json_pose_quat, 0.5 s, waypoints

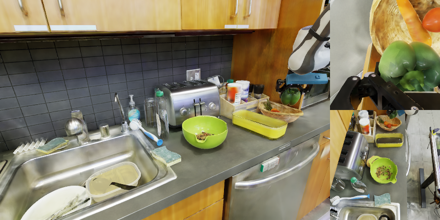R 457 -361 132, 25 -32 -92, 76 65 -2, 74. Camera -4 573 403, 85 -41 -34, -45 -89 -6
{"arm": {"position": [0.457, -0.361, 0.132], "rotation": [0.181, 0.405, 0.891, -0.095], "gripper": 0.074}}

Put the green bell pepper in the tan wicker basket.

{"arm": {"position": [0.457, -0.368, 0.107], "rotation": [0.181, 0.419, 0.884, -0.097], "gripper": 0.034}}
